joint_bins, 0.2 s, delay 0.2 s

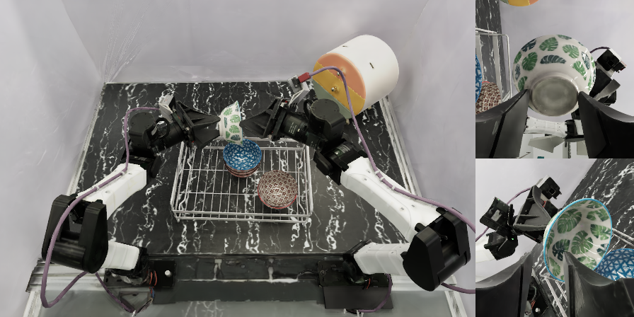R joints 32 72 57 12 -24 43, 299 -8 333, 56 83 -5, 59 -43 -69, 36. L joints -14 78 42 35 44 -90, 329 82 278, 55 -84 -2, 2 0 100, 55. Camera -194 8 960, 52 2 -85, 0 -100 -2

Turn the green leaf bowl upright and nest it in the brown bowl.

131 130 129 129 130 128 106 128 128 128 128 128 128 119
